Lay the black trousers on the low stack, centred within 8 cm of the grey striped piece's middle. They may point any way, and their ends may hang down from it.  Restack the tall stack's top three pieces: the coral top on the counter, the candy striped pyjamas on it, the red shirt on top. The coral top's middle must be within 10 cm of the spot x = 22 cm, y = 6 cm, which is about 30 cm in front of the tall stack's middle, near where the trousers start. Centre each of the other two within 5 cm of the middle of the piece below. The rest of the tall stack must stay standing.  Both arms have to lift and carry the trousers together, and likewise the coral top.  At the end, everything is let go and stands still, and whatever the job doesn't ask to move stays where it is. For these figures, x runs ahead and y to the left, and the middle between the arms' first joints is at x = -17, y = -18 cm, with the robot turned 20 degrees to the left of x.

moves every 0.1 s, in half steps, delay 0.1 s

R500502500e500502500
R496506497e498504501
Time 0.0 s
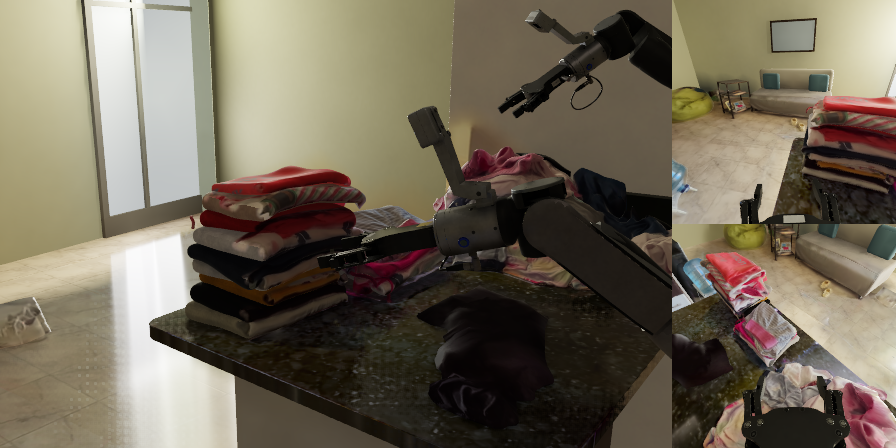C515 R590534601420559489485498599070e708536587 L501565458412529537539501592071e625590415

R493510495496500500500e496510500
R489516492494498501500e493516499
R485520490492498502500e491522500
R482524487490498503500e488526499
R476526481488498504500e486530499
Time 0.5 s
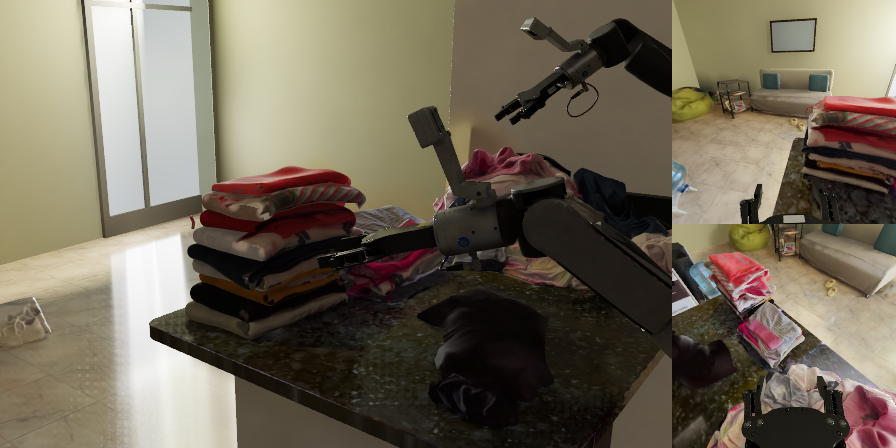C515 R588538598420558485484503599070e707539587 L501565458412529537539501592071e625590415

R471528475488496504500e480532501
R467528468488494504500e476534502
R462528459487492505500e471534502
R457528450487490505500e467536502
R454526443487488505500e462536505
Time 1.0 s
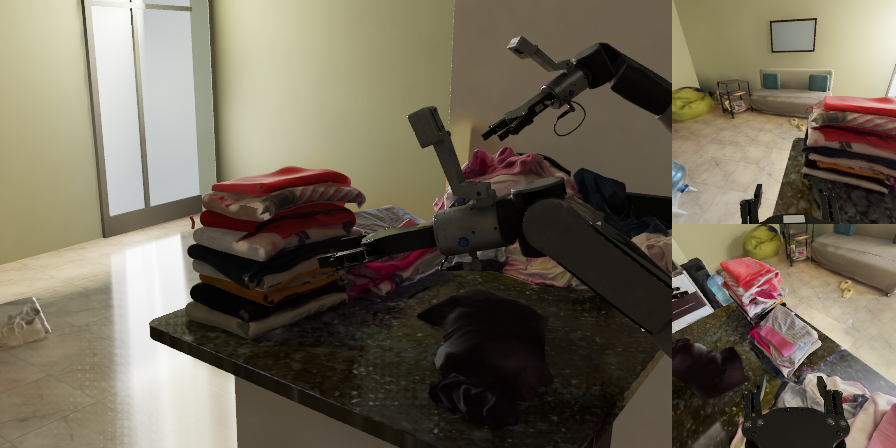C515 R579548589420554474478515596070e700548588 L501565458412529537539501592071e625590415

R451522433488486504500e455534506
R449520425488486504500e451530506
R449514418490484503500e448528505
R451512413492482502500e445524507
R451508408493480504500e442520506
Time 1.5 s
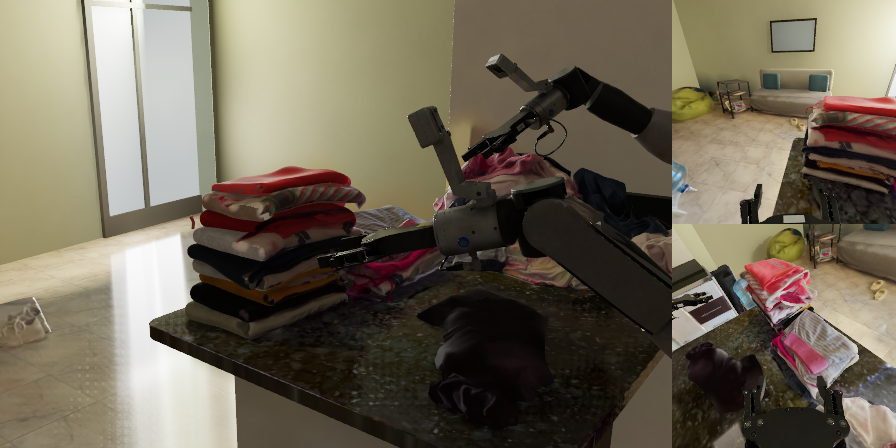C515 R567554571424549458466524591070e689555589 L501565458412529537539501592071e625590415

R454506405495480503500e442516506
R457502403496480502500e440512507
R463500404499480503500e440506507
R468500406501480502500e442502506
R474500409503480501500e444498505
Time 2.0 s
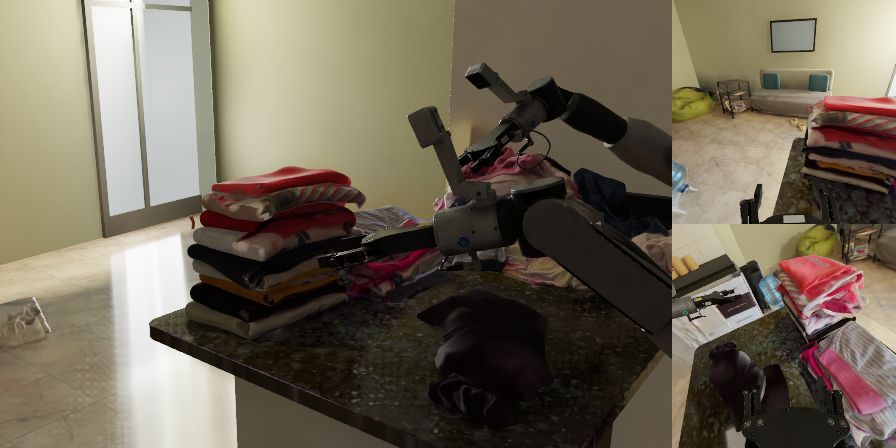C515 R557557547432548444450526583070e675557590 L501565458412529537539501592071e625590415

R479500414505482502500e446494506
R484500423505484502500e453492505
R489500429505484502500e454490504
R491502437507486501500e459488504
R494502446507488501500e463486504
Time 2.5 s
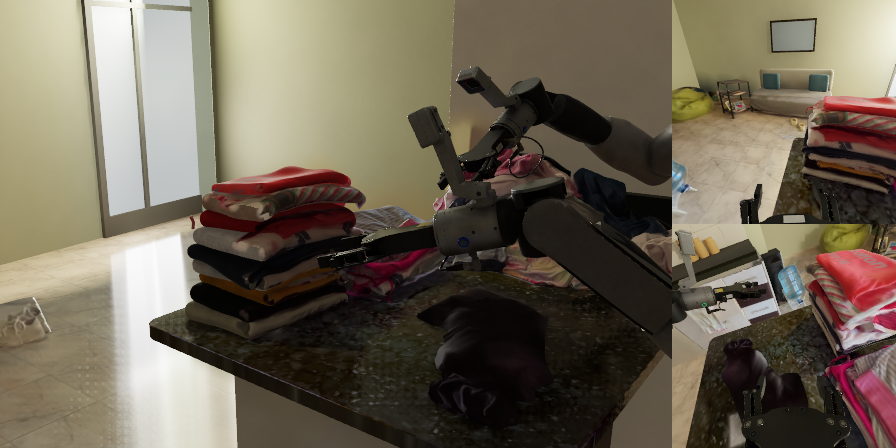C515 R554559529440551438440523577070e664556591 L501565458412529537539501592071e625590415

R497500456507490501500e470488503
R497500465505492502500e476490502
R498500474504494503500e483492502
R499500485e489494501
R499498494e494498501
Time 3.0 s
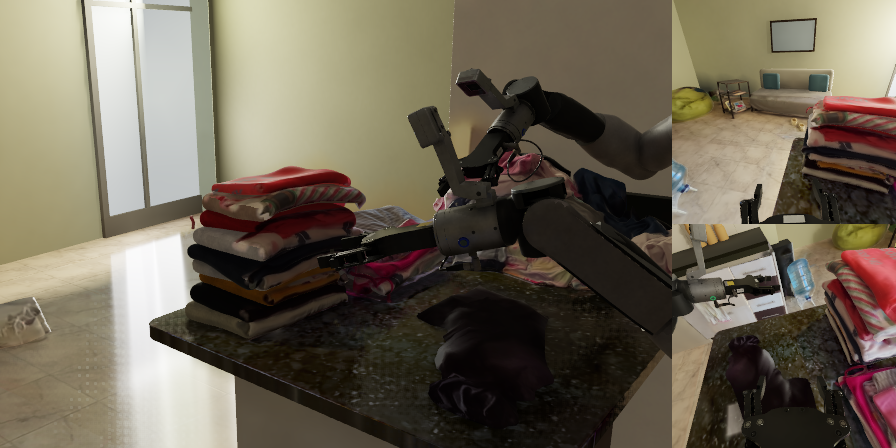C515 R553560520444553436435520573070e658553592 L501565458412529537539501592071e625590415

hold
hold
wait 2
R494522489512484496500 L544518506492520498500
R490544481521470493500 L586534513485540497500
R484546479525466491494 L603546506479546495493
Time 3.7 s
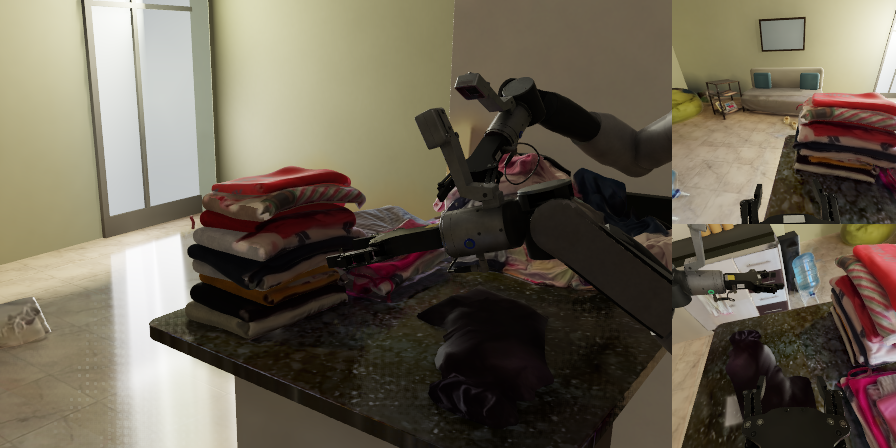C515 R552565518453560435427516567070e652550592 L509568461419531549552504585071e628588407

R484544479525466491493e426448497 L605548505479548495493
R484542479523466492492e426448492 L605546505479546495492
R482544483526466493500 L605548505479546495500
R482544480526466493494 L604546508481548494494
R483544477525466491500 L603548506479546495500
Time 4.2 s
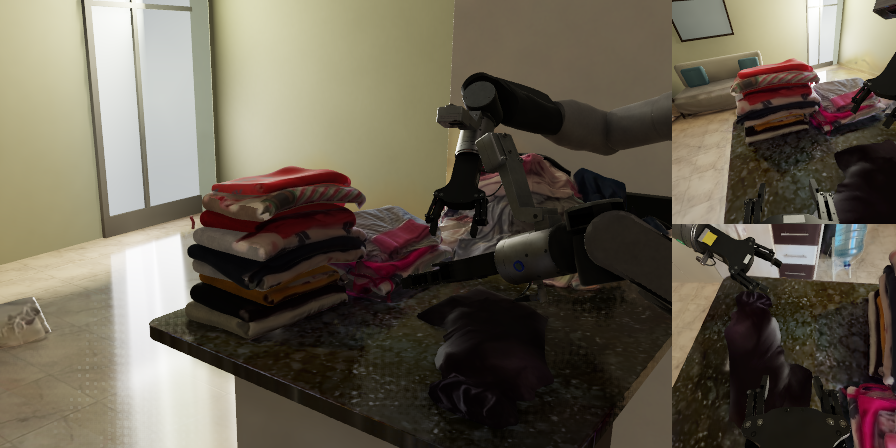C515 R549578513478577440410509544060e634540588 L537579465448544573584513552060e638579381

R483546477525466491494 L603546506479546495494
R483546477525466491500 L607548509481548494500
R486548478525466491495 L604546508481548494495
R484548479525466491500e428446437 L605546510481548494500
R484548479525466491494e429444427 L606546511480548497494
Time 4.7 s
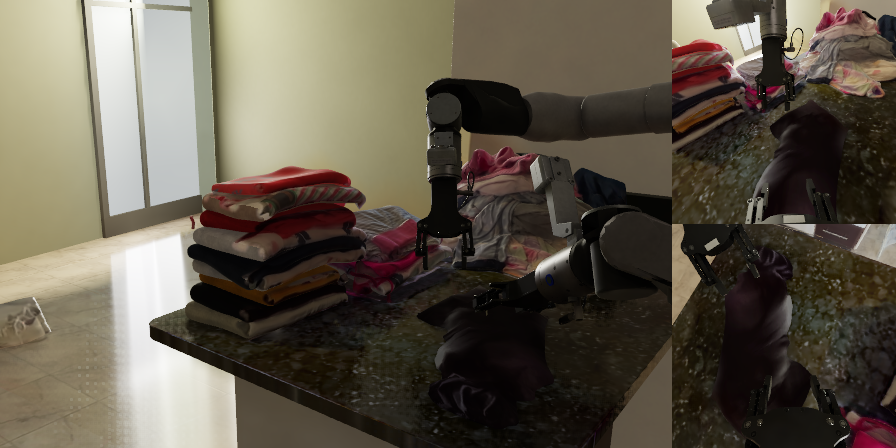C515 R546590508500588453402509518053e617533578 L561589467480557580598514514053e639568368

R483546484528466492495 L608546511481548494495
R490526490516480496500 L565528506489528497500
R497508495504496498500 L517508502496508500500e488484490
R498500505 Le492490493
R499500503
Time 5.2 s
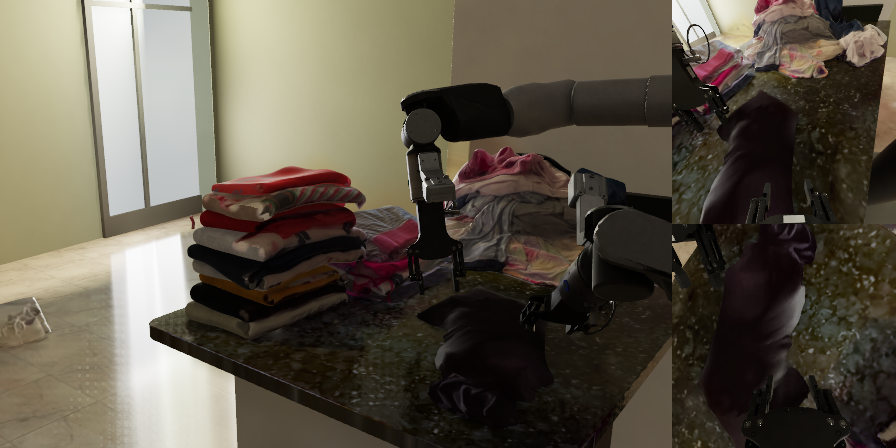C515 R544597504511593466401512502048e607527565 L577596469502565576598512488048e636561363

hold
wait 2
R501522502 L498522501
R499544503 L498544501
R499552503 L498548501
R501546502e495496491 L501542502
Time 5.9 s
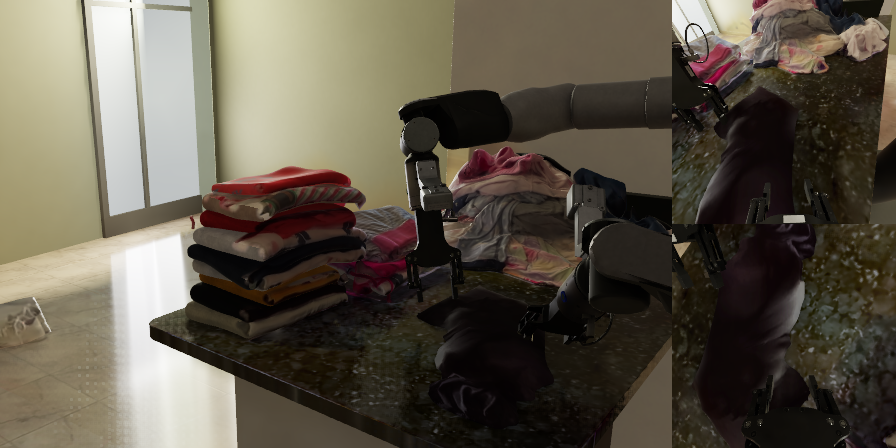C515 R544603505511593465401513502048e607528565 L577602469502565576598512487048e636561363

R500536500e494488492 L500534500
R495528507 L500530500e499498498
R495514503503502501460 L500518500502500499460e496496497
R497506499500502500460 L504510498499502498460
R498506501500500500465 L509510495498502496465
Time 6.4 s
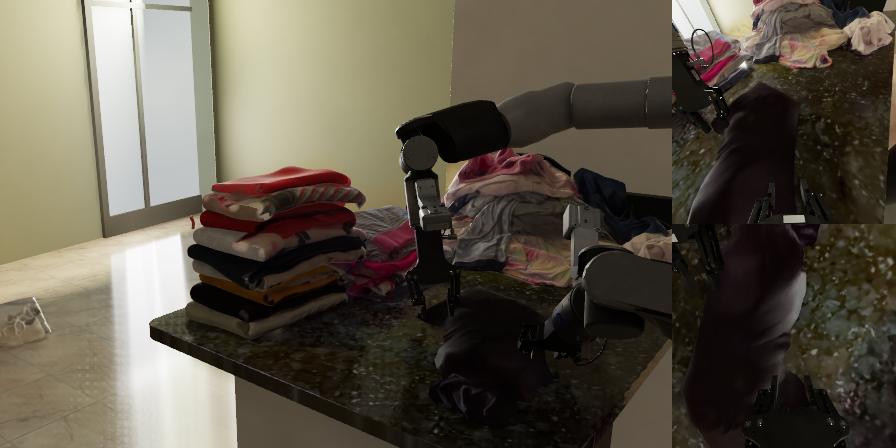C515 R544608505511593465401513503016e606528564 L576606470502564577598513487019e636562364

R499506503500500500484 L504510495499500498482
R503504501502500499489 L497508495497498499490
R503504501502500499489 L497506495497498499491
R501504502500500500489 L497506495498498501491
R503478501 L494482497
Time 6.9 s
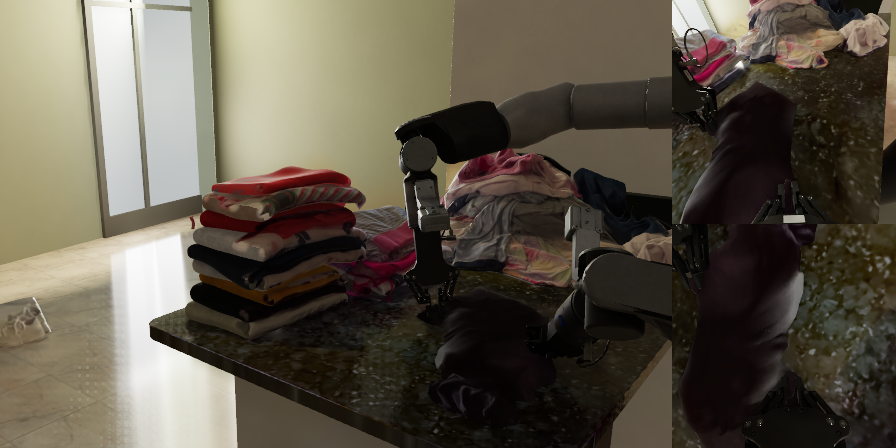C515 R544608505511593465401513503012e606527564 L577607470503564577598512487010e635561363

R505454502 L492456498
R502432504e503444510 L488434499
R498426505e503436510 L486426503
R492420511503498505490 L488418507
R496416509 L489414506
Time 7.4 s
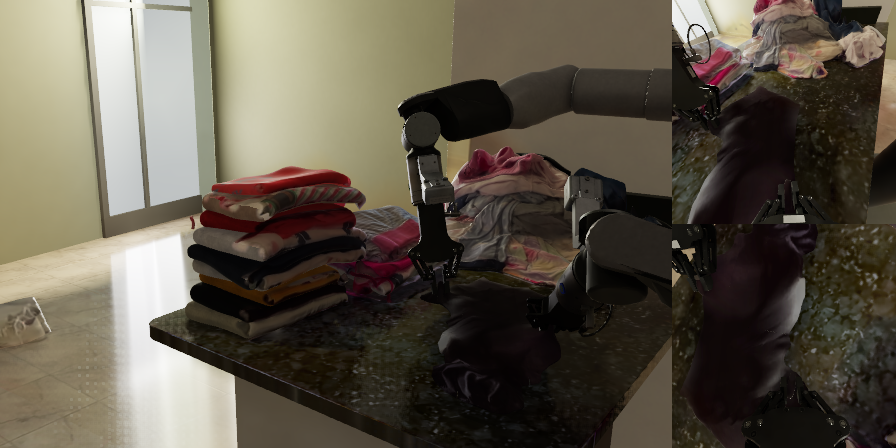C515 R545594505512593465401513502012e607519565 L577593470503565576599511487010e633559362

R495446507 L492448502e477478492
R494478506e504478503 L491480500e488482490
R498494505e503486501 L497498499
R494496506
R495498503
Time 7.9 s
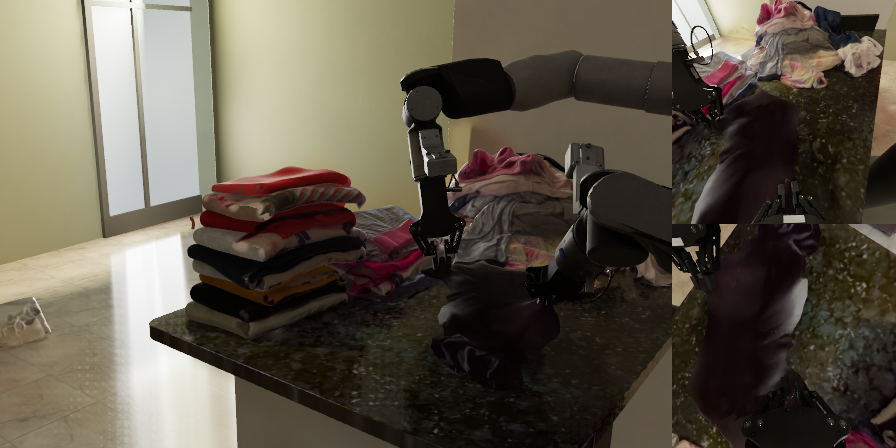C515 R545588505512593465401513502012e607514566 L576587471502565576598512487010e630557361

R495498503
R496498502
R497498504
hold
hold
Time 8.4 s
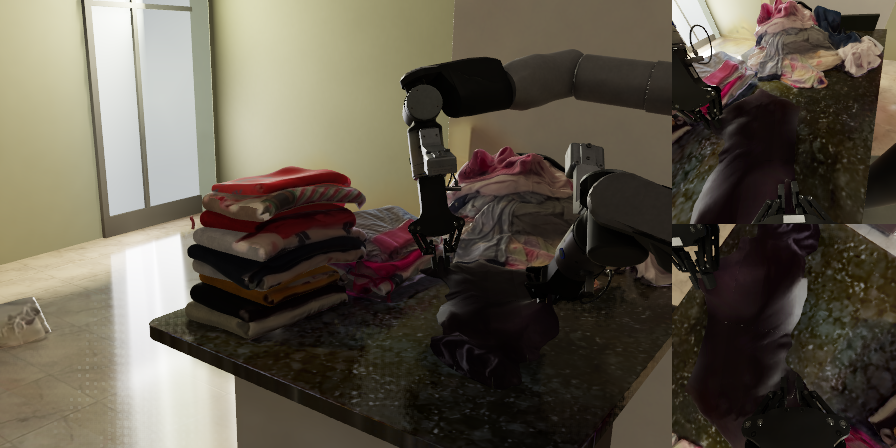C515 R545587505511593465401512502012e608513566 L576587471502565576598512487010e629557361

hold
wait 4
R495460512501500506490 L496458514
R490418524501500511490 L494418526500498500491
R479412545502500517490 L488416554500496504491
R474430562502498521490e534446530 L486434576501496506491
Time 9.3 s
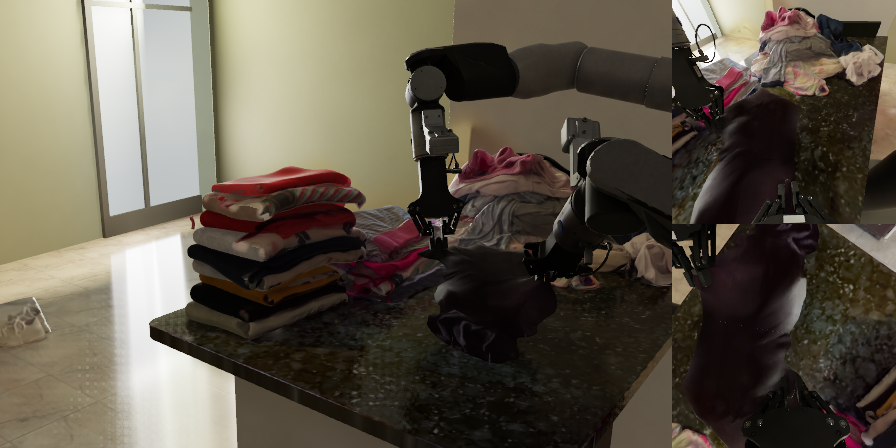C515 R543578509506594466400507502012e610509569 L575577474501565576599511489010e623557364

R472446571501498522490e538452534 L490444592503496505490e403522565
R468450576500500525490 L491446598503496505490e401518578
R466462581498498526490 L492460608500498504490
R466472589499498528490 L492470620502498504490
R465480591499498528490 L494480625502498504490
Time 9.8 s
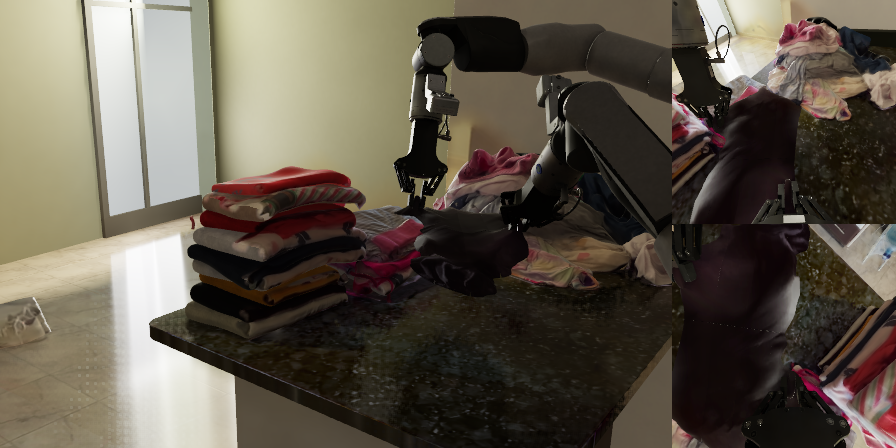C515 R534566532483593467402482499011e620502578 L568565500492566575599515498011e599562384

R465484591496496527490e540496533 L497486626502498504490
R466490589495498525490e535500527 L497492622502498504491
R467490590497500524491 L488496618498498505491
R467494586499498523491 L493500615499500503491
R469498582497498520491 L496500611499498503491
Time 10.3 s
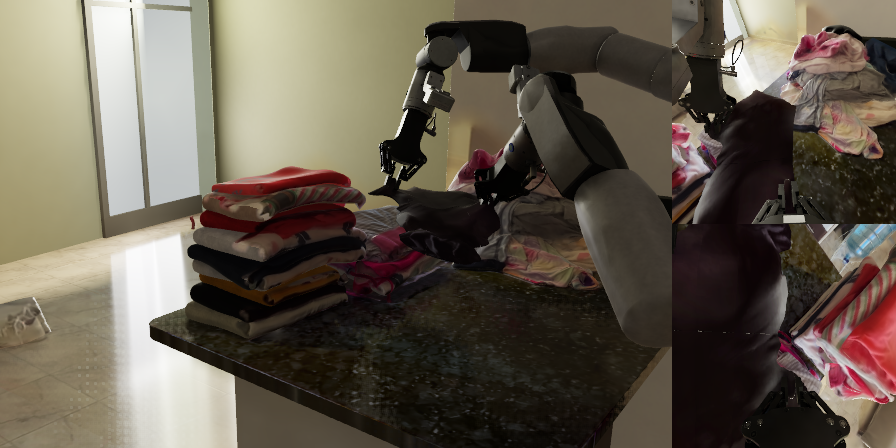C515 R525564556463587466409459495010e628503586 L563563529485564575598519504010e583557408

R471500577496500518491 L498502607e476482595
R470502575496500518491 L498502607501500502491
R472506567495498516491 L498506598
R474508562495498516492 L504512593502500499491e491474573
R475514552496500514492 L501516583e491468559
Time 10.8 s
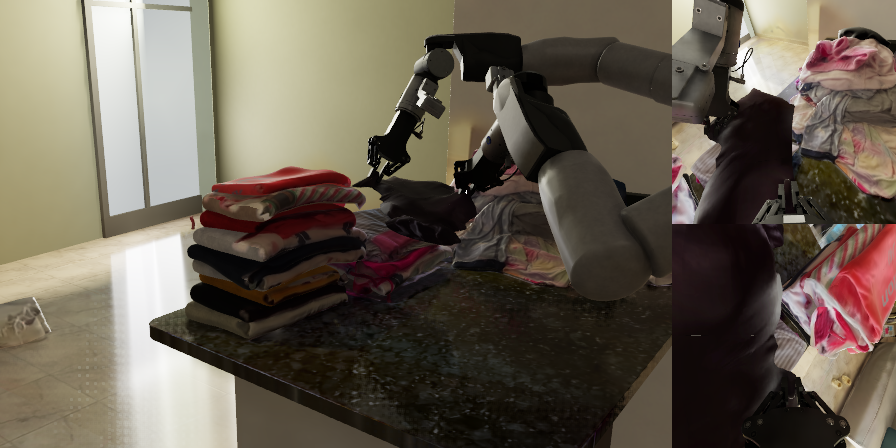C515 R519565575452581465415447494009e630508588 L559565550481564574598520508010e579554428

R477520542495500512492 L503520573499502503491
R478524527494498510492 L507526560
R481528519495498507492 L509530552502502499491
R483534507496498505492 L512536539
R486538499496498505492 L516540530e497488511
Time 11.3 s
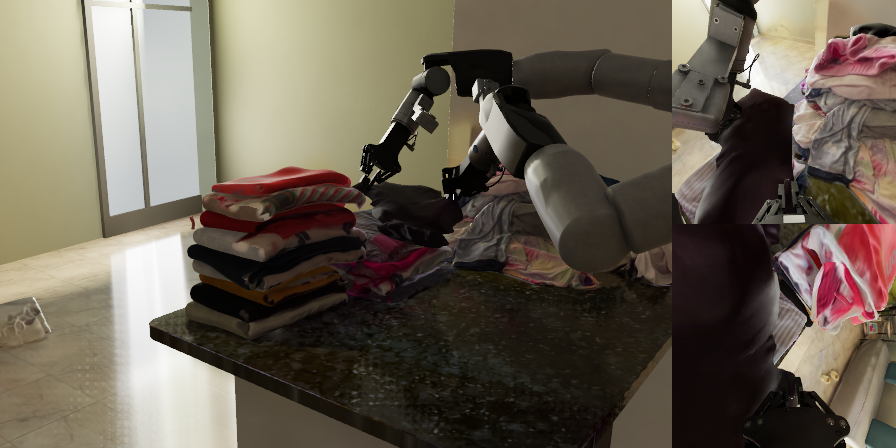C515 R516572588446577465420441494009e627514587 L556571564479565573597521510010e578550438

R489540488 L519542519e494486501
R490538481 L515538510
R490520478496498500518 L515522508500502500518
R491504480496498500518 L518506508502504499518
R492496481496498502514 L517500507502504499514
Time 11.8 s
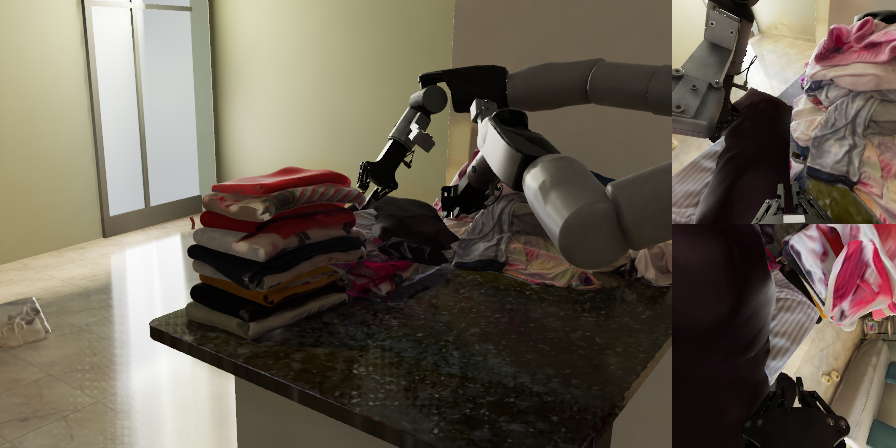C515 R514580589446576464420440494018e624518585 L557579567479564573597521510017e578550439

R497500490 L514502504
R497500490 L511504503
R497498490 L511504503
R498498492 L511504503
R499498494 L508502502
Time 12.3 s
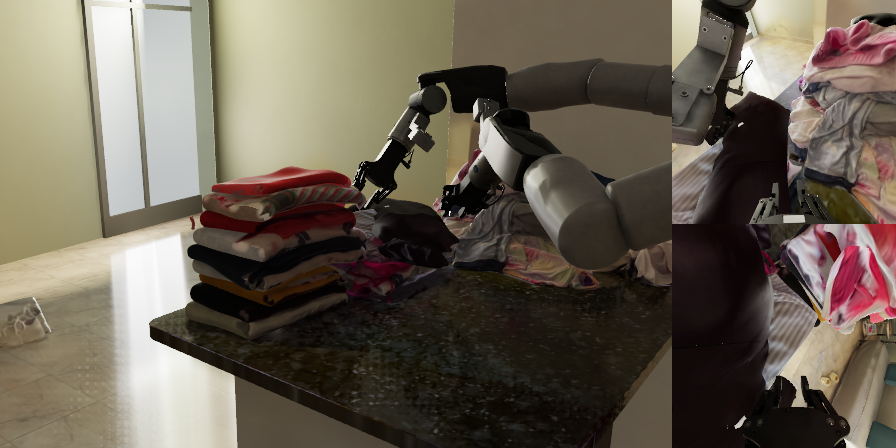C515 R514579587445576464420440494026e624518585 L558579567479564574597521509026e578550439

L505500502
hold
hold
hold
R504468503 L502468495
R507434505 L502436487
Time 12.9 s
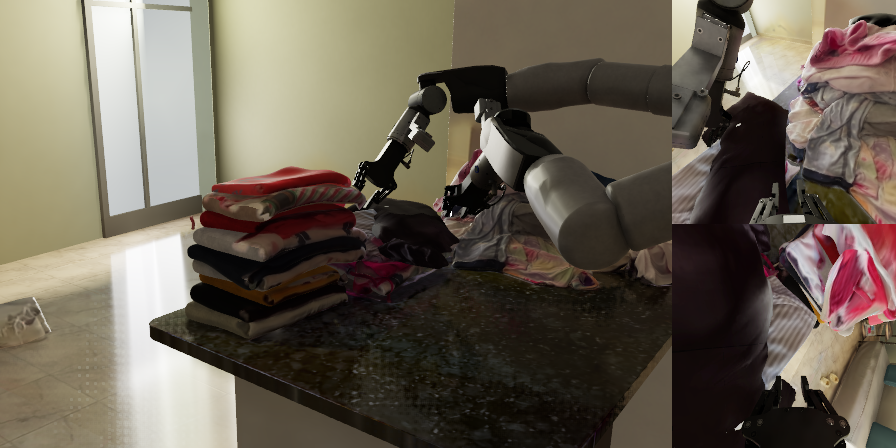C515 R514578587446575463420440494026e625517586 L560579567481565573598520508026e578549438

R504418498492510502506 L472416474506492499507
R500424487486522503506 L446424459508484498507
R502432478482524500508 L431432446508478498508e482476458
R498430474481526503505 L432432445510478497505e483472455
R495434469477532503507 L413432435511474499507
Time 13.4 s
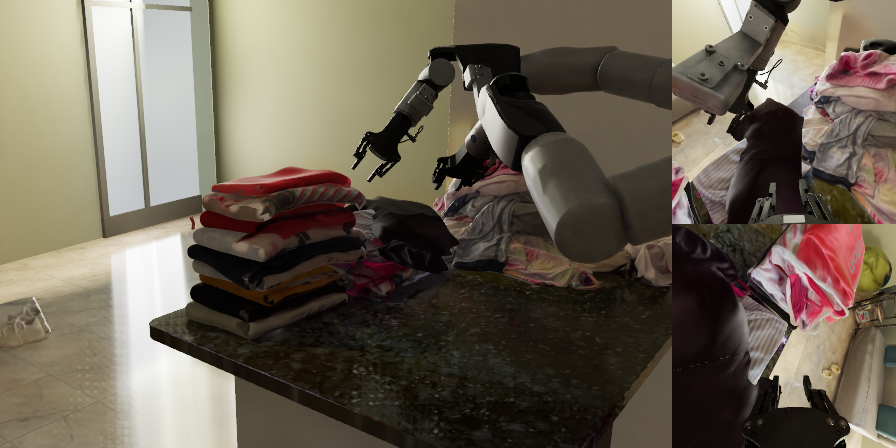C515 R514560584438570465422440517035e633511590 L549561557473561574596517521035e575546432

R494436463472536503505 L406436430512472496505
R494442458472540503507 L401442426512470493507
R493446454472542503505 L400448424514470492505e493486454
R493454445470542503507 L400456424512470493506e492480452
R494460442468542504505 L394458421510470497500
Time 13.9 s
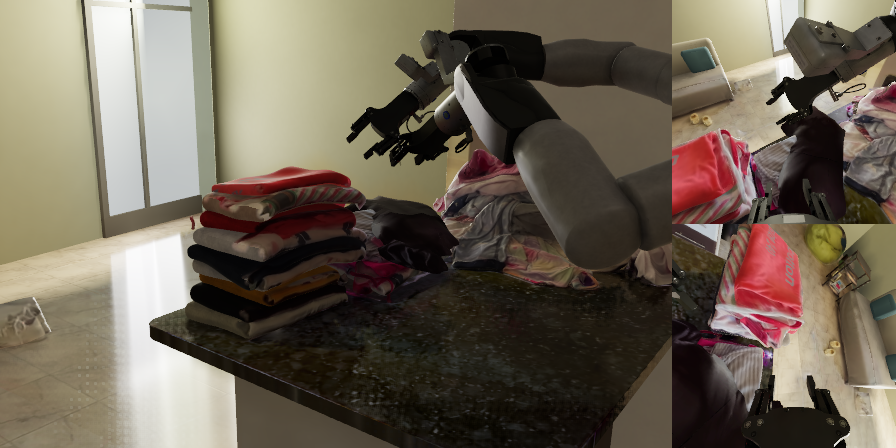C515 R512548575426561474437448557044e641509594 L529549541460556573590508543044e574544423

R494470438468544504500e506524506 L403464425512472496500
R495480435467546502500e492532502 L405472424512472496500
R494492426465546503500 L411484427511474494500e497482461
R494496421465546503500 L413490426511476494500e497478461
R495502419467542502500 L411492423507476496500
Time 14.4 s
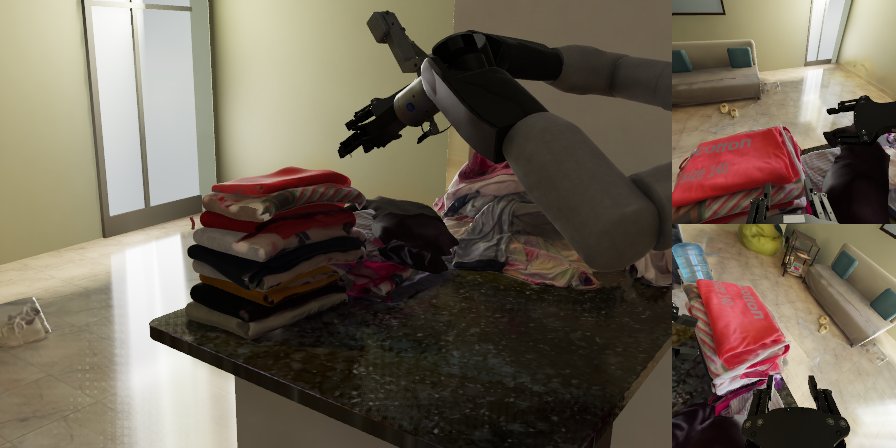C515 R509540561415552493474470592047e640515594 L506542524446551567577499563047e574542415

R498504445479526500500 L446496454504486498500
R496506441478528501500 L447494456505486497500
R492500438468546504500 L433494443507482496500
R492502409462546502500 L415494425509478495500
R490502410462548502500 L415492425510478497500
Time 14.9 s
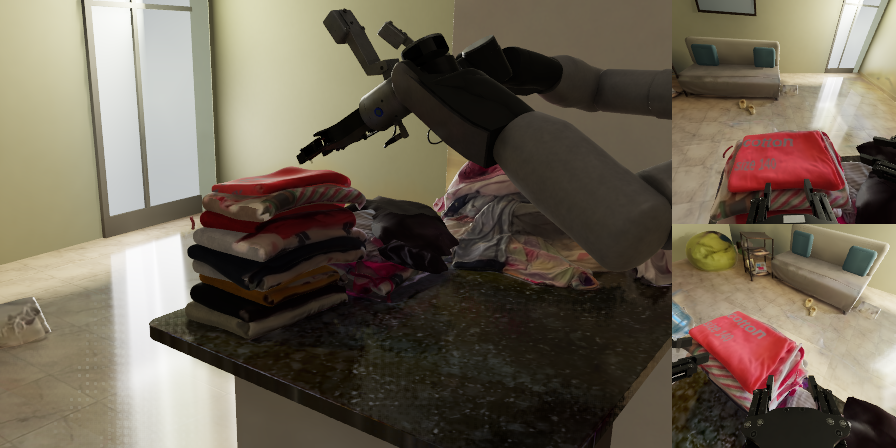C515 R508540545416552514517500599047e626521586 L488542508438550560566491575047e574540410

R489500415462550502500 L415492425508476498500
R493502445478526501500 L449494455504486498500
R495502473496504500500 L482494483
L497494495
L498496496
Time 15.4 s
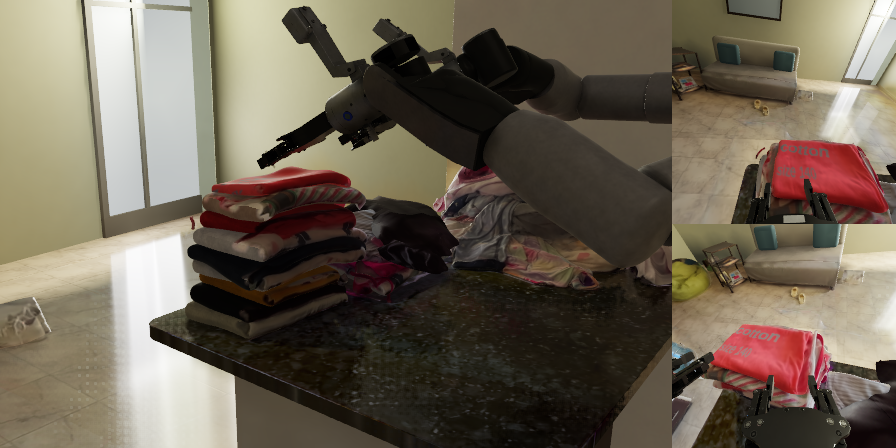C515 R506540534419554523537516592047e614523575 L477541499433549556558488581047e573538410

L498496496
L498498496
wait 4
R476512519 L474512519
R450524538 L449522536502498499500
R446534543 L447534542
R453534534 L454534538
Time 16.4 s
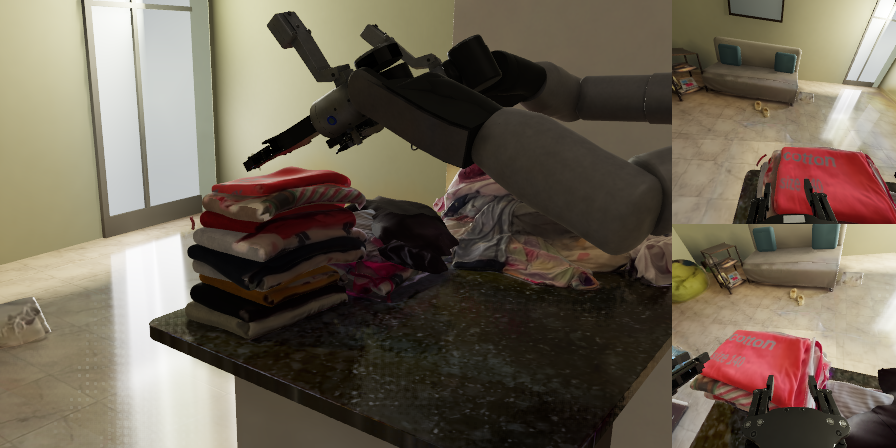C515 R500543539419553524537516591047e613524575 L471543503432548556557487581047e572536415

R460534528e495496496 L460534531
R463534524e495496496 L465532528
R468528521 L469532523
R471526518 L472534520
R484532508 L484534513
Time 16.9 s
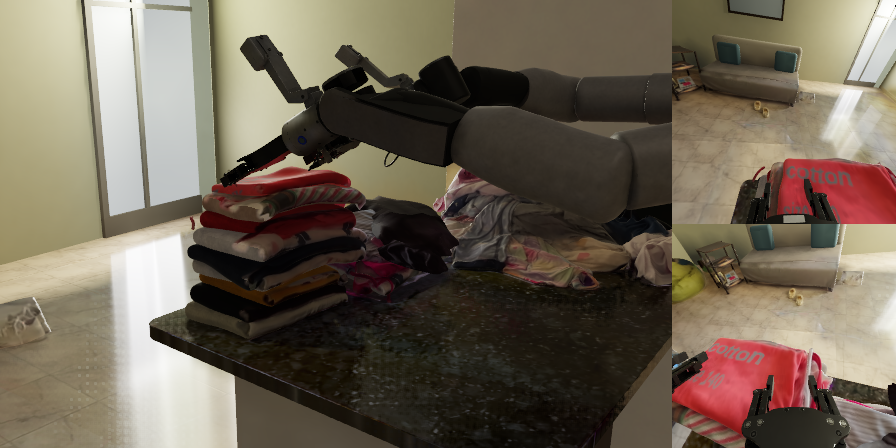C515 R490552547419553524538515591047e612524573 L460551510432548556557487581047e571532427

R493534504 L495534507
R498520496497498499460 L499522503498498501460
R501510497497498499460 L504518503497500499460
R502508499499498498465 L501514497497500499465
R500506496499498498484 L501514497499500498484
